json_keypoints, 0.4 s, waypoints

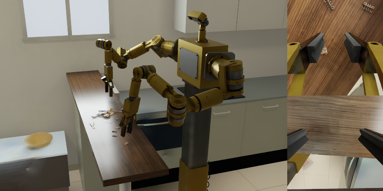R 433 -454 44, 2 1 -100, 5 -100 -1, 91. L 497 179 46, 11 -23 -97, -87 -49 2, 38. Camera 946 1674 835, -33 -88 -34, -94 35 0
{"right": {"points": [430.6, -455.8, 164.3, 430.5, -398.9, 44.9, 436.1, -509.8, 43.7]}, "left": {"points": [483.5, 206.0, 162.5, 471.7, 164.5, 46.8, 522.1, 193.2, 45.9]}}

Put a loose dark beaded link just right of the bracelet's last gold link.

{"right": {"points": [430.7, -455.9, 164.3, 430.7, -399.1, 44.9, 436.4, -510.0, 43.8]}, "left": {"points": [464.4, 99.6, 143.6, 436.7, 69.8, 26.9, 495.0, 75.0, 26.5]}}
